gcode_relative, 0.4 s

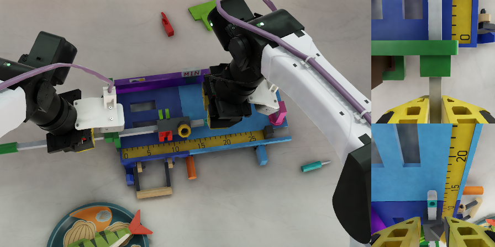R 355 -84 110, -4 29 -96, -99 -15 0, 21. L 325 140 77, 5 -32 -95, -99 -13 0, 10. Camera 3 2 859, 40 -5 -91, -3 -100 4

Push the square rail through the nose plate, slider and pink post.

T1 G91 G1 X-2.8 Y5.9 Z-18.6 A-0.2 B0.0 C0.2 S20.5
T2 G91 G1 X0.0 Y0.0 Z0.0 A0.0 B0.0 C0.0 S8.4
